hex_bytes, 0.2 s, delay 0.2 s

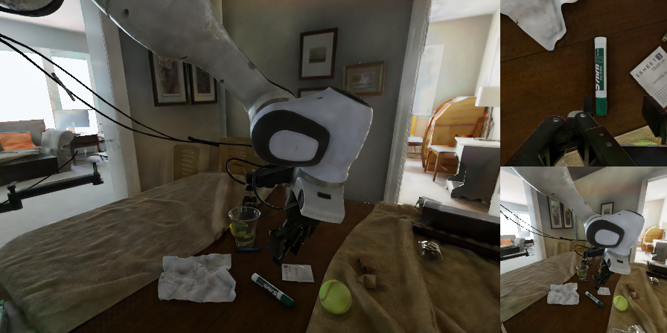R 76 322 452, -21 95 23, 74 0 67, 52. Camera 440, 0 27 96, 100 0 0

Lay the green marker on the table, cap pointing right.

80080080080080080068F
